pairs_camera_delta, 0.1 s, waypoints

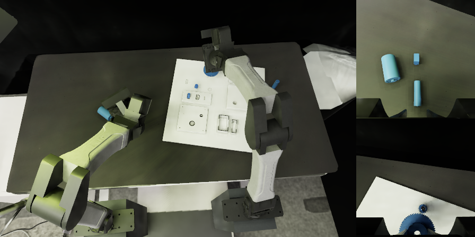R 133 -200 946, -12 -28 95, 98 -21 7, 30. L -185 5 900, -40 -29 87, 82 -54 20, 32. Camera 877, -1 -40 -92

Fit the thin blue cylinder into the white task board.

R: position x=-7 y=+2 z=+12 rotation rx=-0.9 ry=+0.1 rz=-0.6 grip=-30 | L: position x=-3 y=-4 z=+6 rotation rx=-0.4 ry=-0.9 rz=+1.0 grip=+1
